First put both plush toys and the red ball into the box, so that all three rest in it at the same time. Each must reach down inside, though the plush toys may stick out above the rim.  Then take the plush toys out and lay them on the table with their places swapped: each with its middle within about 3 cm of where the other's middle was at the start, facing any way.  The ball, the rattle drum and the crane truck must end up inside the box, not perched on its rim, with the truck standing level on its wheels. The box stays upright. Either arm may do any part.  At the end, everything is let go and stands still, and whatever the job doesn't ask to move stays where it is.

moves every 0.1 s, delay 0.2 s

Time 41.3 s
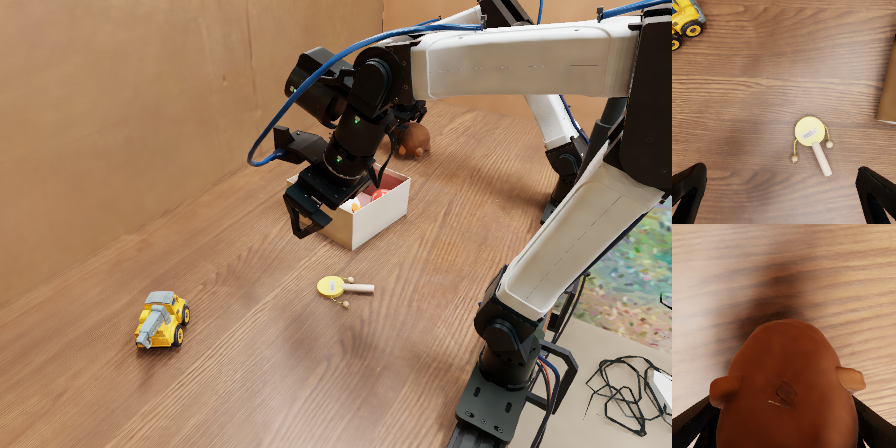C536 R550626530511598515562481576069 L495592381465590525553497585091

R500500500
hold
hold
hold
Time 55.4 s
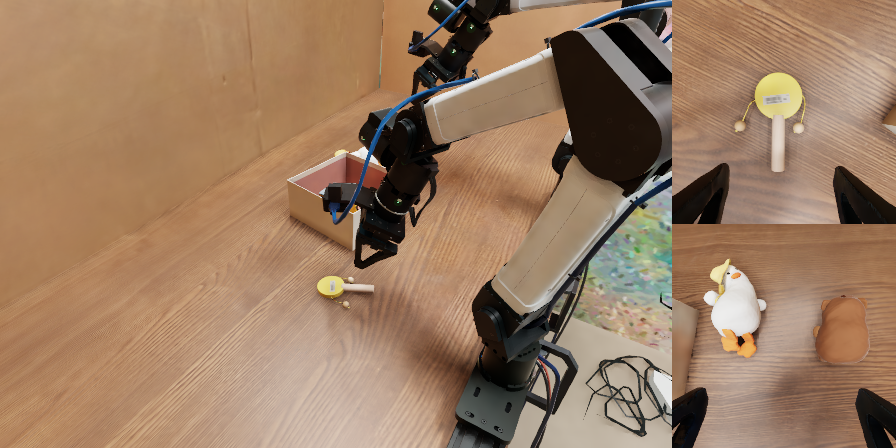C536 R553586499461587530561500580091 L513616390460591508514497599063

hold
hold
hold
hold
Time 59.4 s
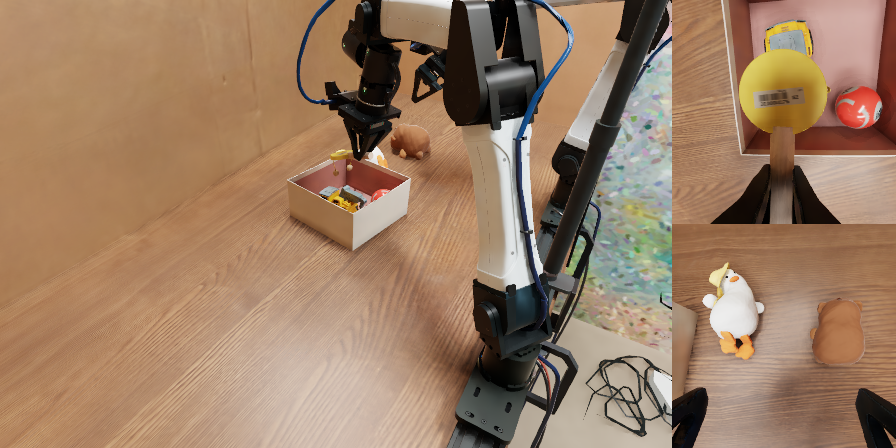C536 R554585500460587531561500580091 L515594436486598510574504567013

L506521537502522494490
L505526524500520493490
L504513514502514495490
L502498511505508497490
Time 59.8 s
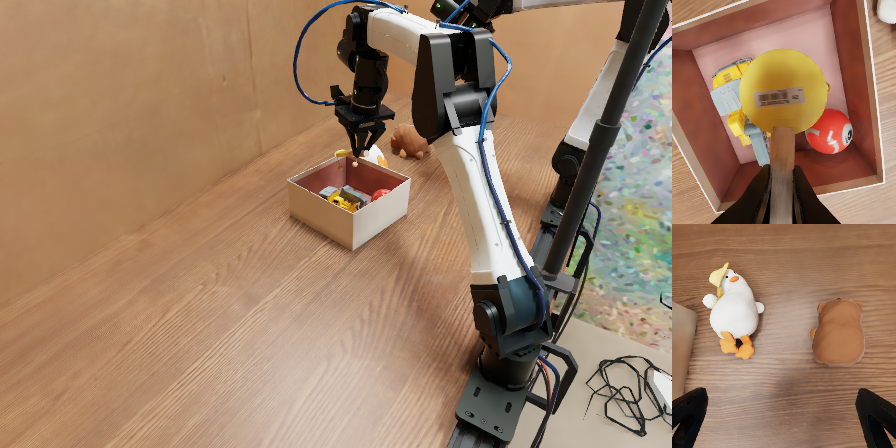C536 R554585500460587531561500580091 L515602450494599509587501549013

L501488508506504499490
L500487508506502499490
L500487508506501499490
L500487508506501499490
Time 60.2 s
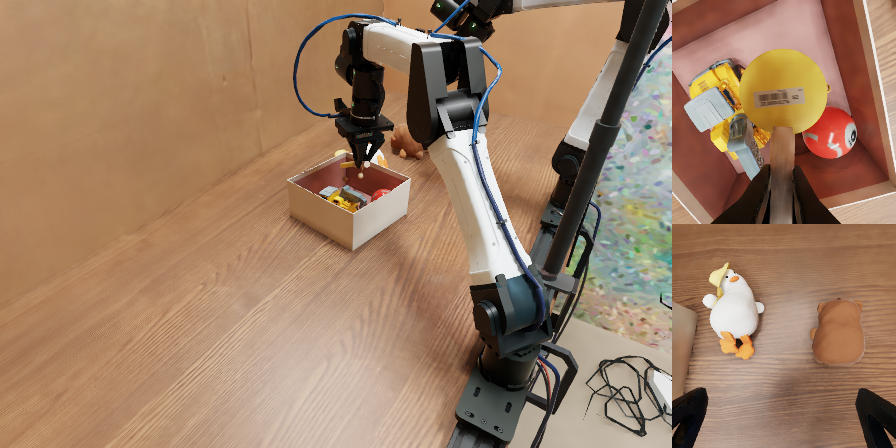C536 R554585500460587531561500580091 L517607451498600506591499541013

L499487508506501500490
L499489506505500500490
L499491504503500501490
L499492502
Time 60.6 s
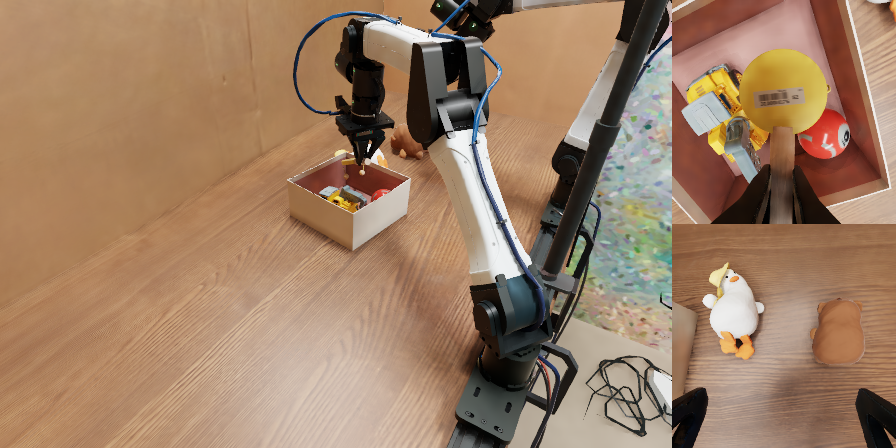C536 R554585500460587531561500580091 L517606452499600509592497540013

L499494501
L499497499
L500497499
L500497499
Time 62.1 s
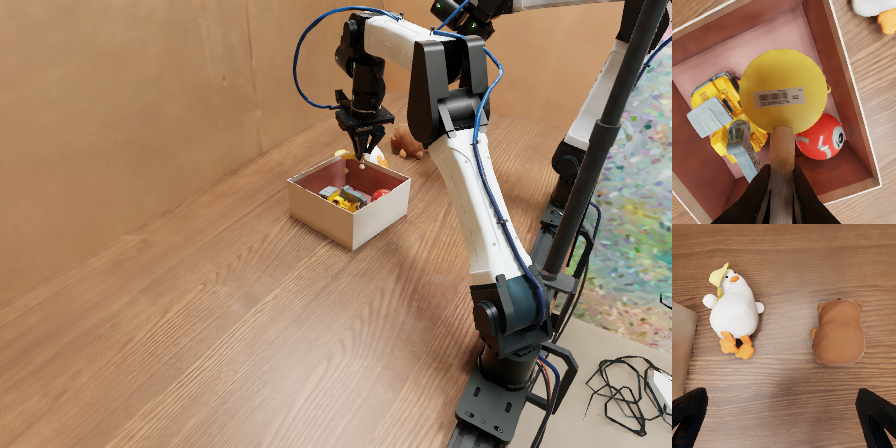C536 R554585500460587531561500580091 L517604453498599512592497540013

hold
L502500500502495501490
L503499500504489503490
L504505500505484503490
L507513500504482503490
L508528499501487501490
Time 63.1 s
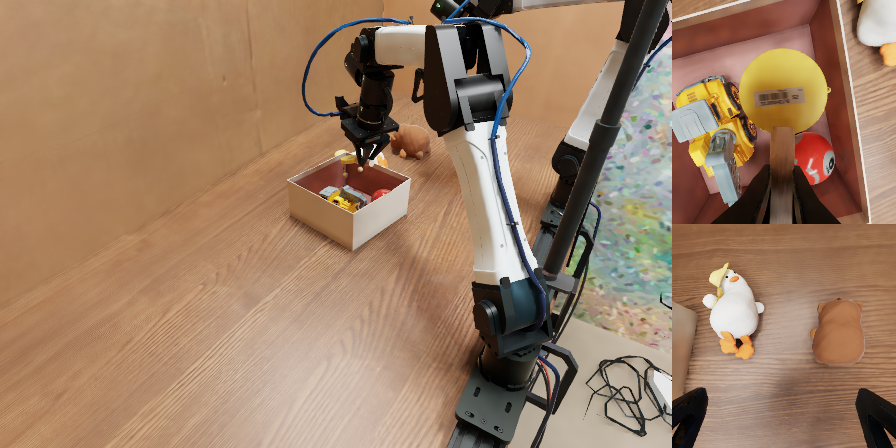C536 R554585500460587531561500580091 L518610455492598520584495554013

L493541510496498500490
L491542512496498500490
L489543514496498500490
L492544506495498499490
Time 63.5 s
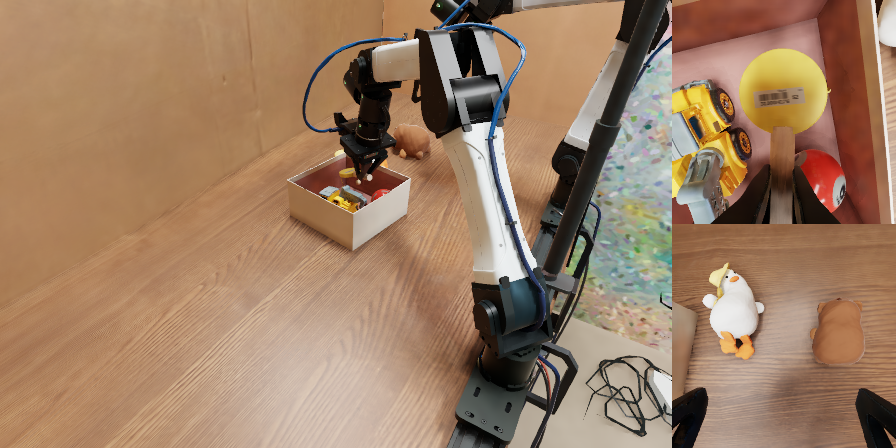C536 R554585500460587531561500580091 L517618457492598520584496555013

L496547499494499499490
L499539496494499499515
L500535492494499499515
L501533491493499498512
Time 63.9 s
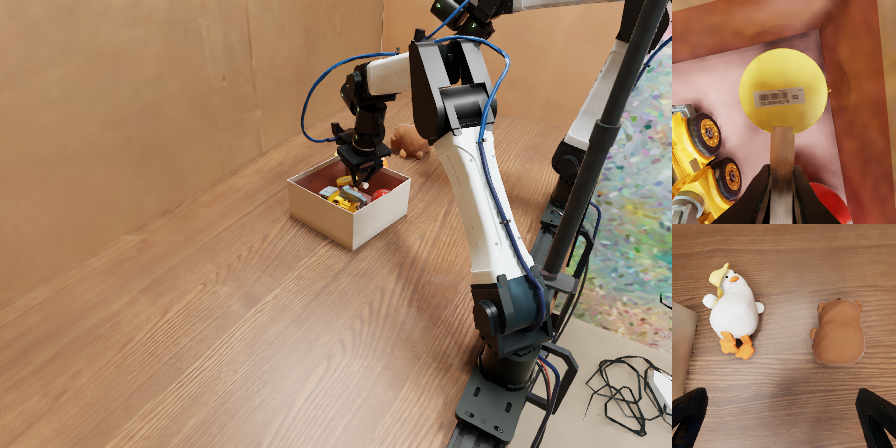C536 R554585500460587531561500580091 L516624460492597521584496555014

L501532490493499498500
L501529491493499498500
L501530491493499498500
L500527492494499499500
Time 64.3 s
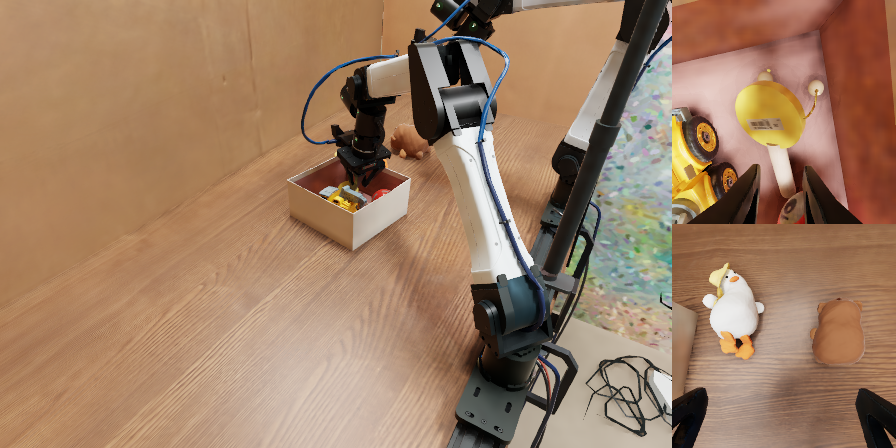C536 R554585500460587531561500580091 L516626460492597521584496555026

L500518494496499499500
L498484501501500501507
L497458506505500502507
L498439498509502505510
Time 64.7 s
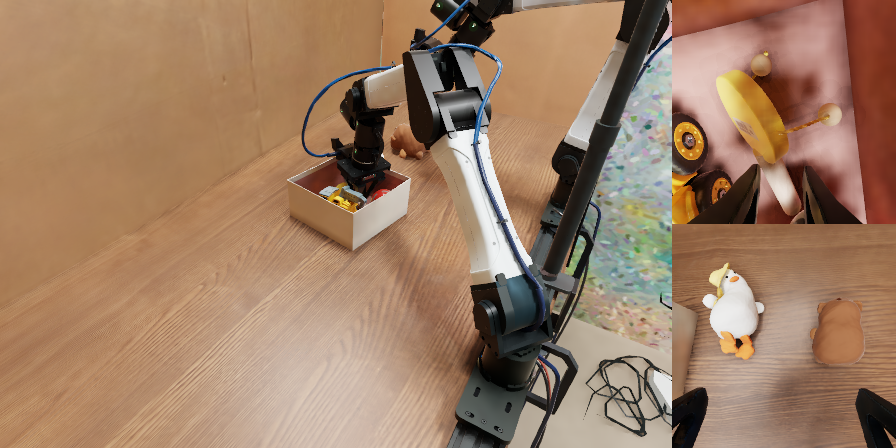C536 R554585500460587531561500580091 L517632458493599515583498555028

L498423494515503507507
L501408478518505509521
L502403468520507510518
L503407460519508511527
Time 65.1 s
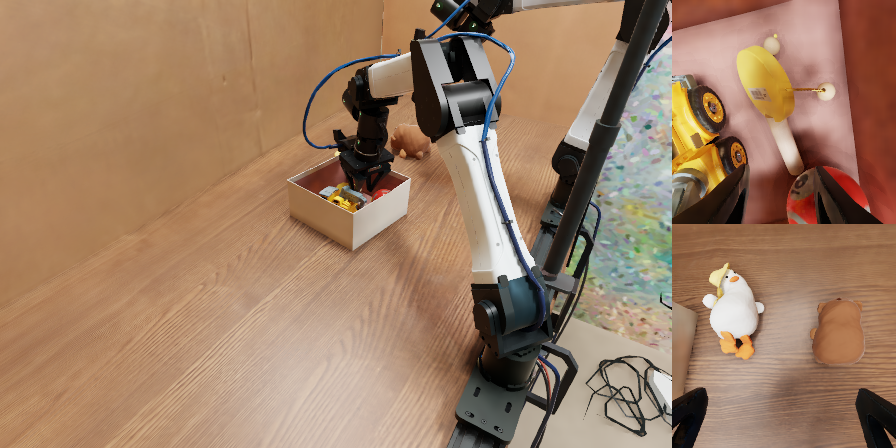C536 R554585500460587531561500580091 L518622454492598518584497555044

L504413457517509511519
L506425457514509509522
L508434458512509508514
L508458466510508506510
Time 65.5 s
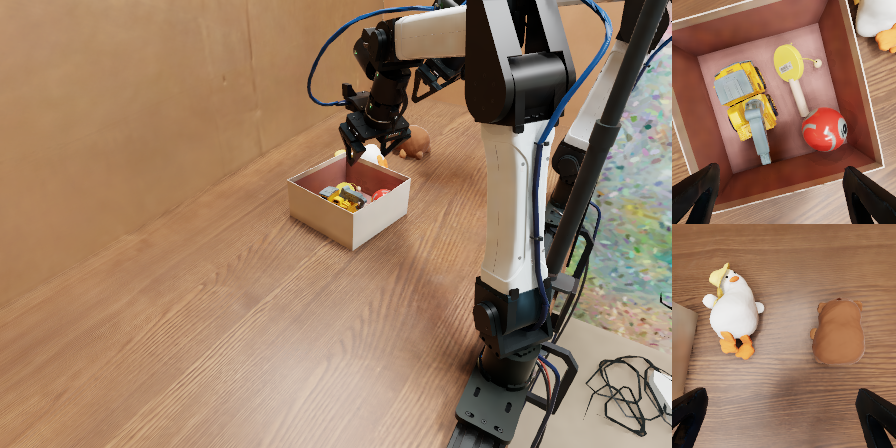C536 R554585500460587531561500580091 L518596441484592536587496550078

L507477475509508505500
L505498487507507503500
L504509494505507502500
L505504497504506502500
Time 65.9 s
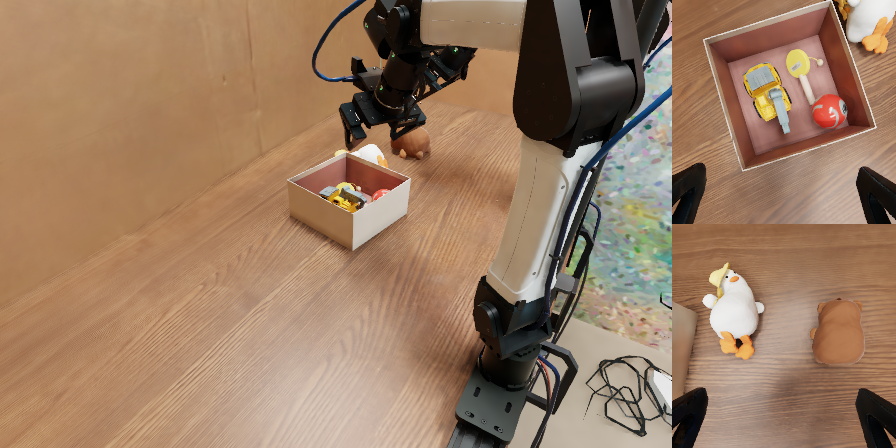C536 R554585500460587531561500580091 L519585431479587545589498546091

L506494498504505501500
L504485500505504501500
L504482501506504501500
L504483501506504502500
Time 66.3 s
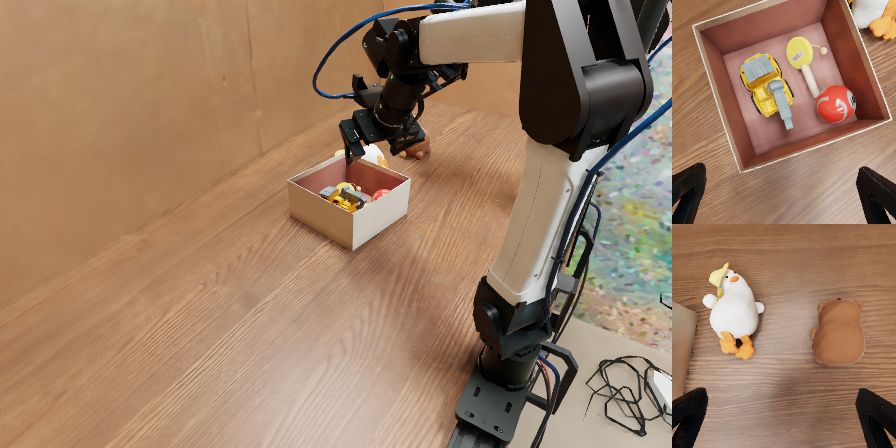C536 R554585500460587531561500580091 L519591430480587544590498544091

L504483501506504502500
L503486500504503501500
L502493500
hold
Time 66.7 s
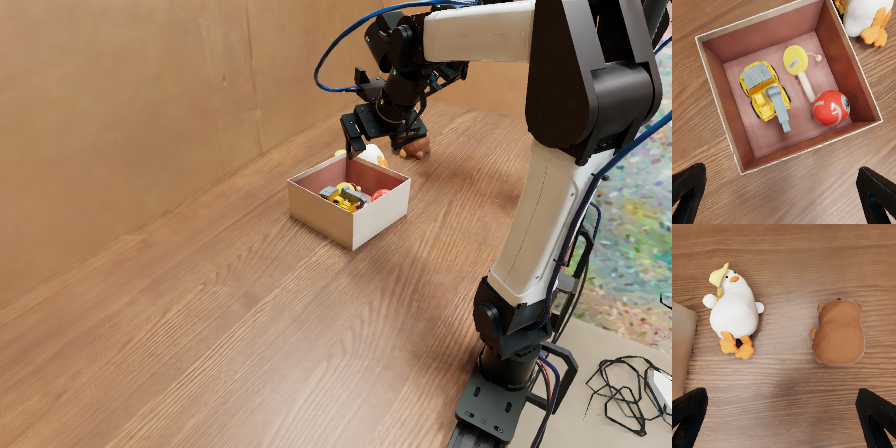C536 R554585500460587531561500580091 L520588430480585549591498542091

hold
hold
hold
hold
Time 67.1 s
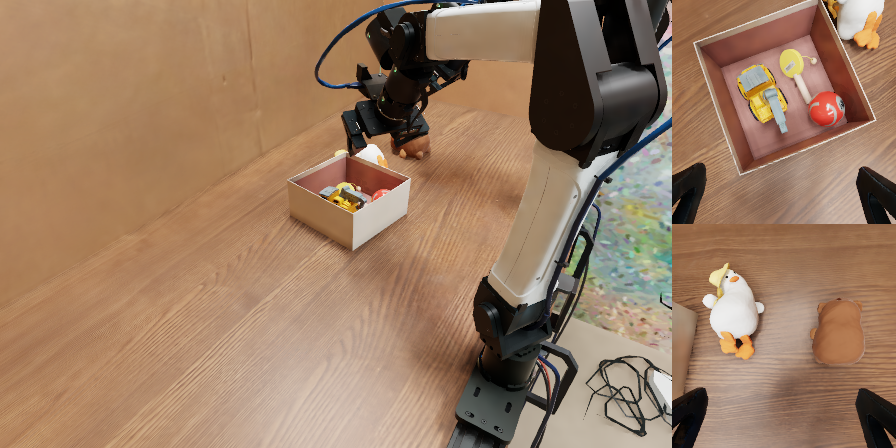C536 R554585500460587531561500580091 L520587430481585550591497540091

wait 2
L499498501
L499498501
L499498501
L499499501
hold
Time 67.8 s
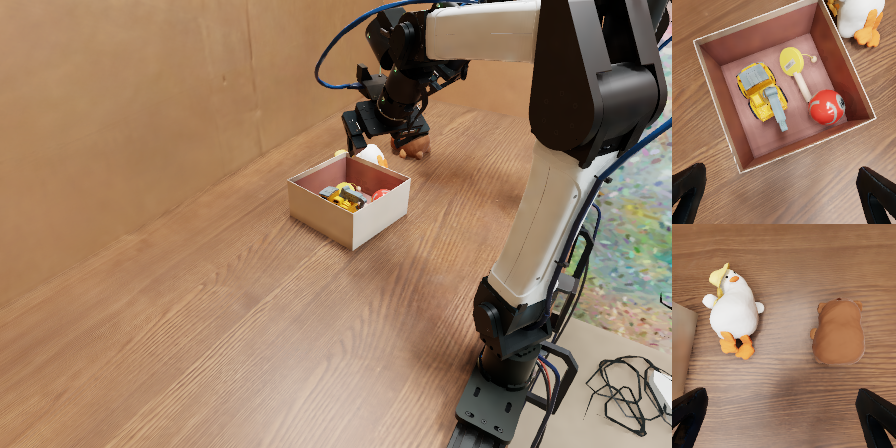C536 R554585500460587531561500580091 L520587430481585549591497540091

hold
hold
hold
hold
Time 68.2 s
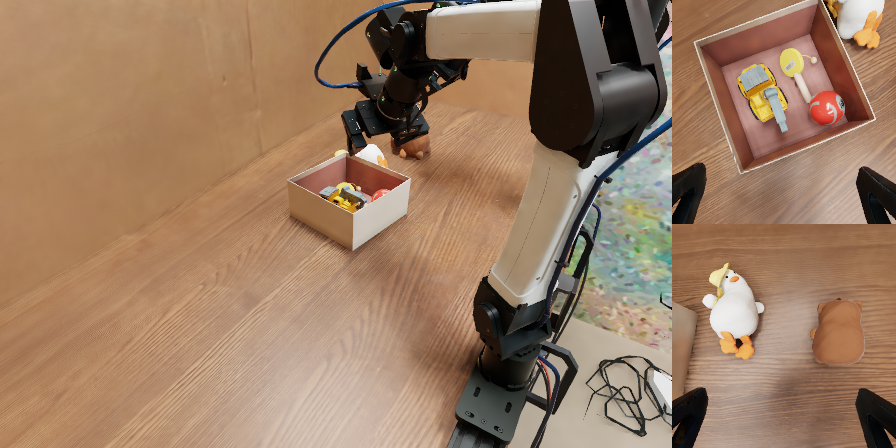C536 R554585500460587531561500580091 L520587430481585549591497540091

done
